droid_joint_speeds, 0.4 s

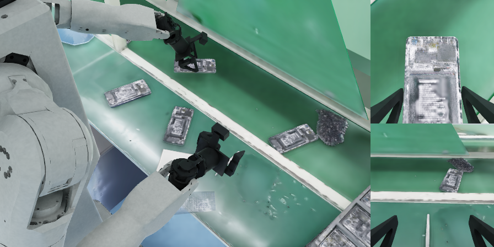R joints 30 -4 -3 126 -4 -25 0, 451 -250 149, 94 0 -34, 0 -100 1, 89. L joints 53 37 -75 -70 51 38 16, 724 133 49, 38 -39 -84, -72 -69 0, 75. Camera -64 -564 997, 45 43 -78, 69 -72 0

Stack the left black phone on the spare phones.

[0.00, 0.00, 0.00, 0.00, 0.00, 0.00, 0.00, 0.01, 0.00, 0.00, 0.00, 0.01, 0.00, 0.00, 0.00, 0.40]
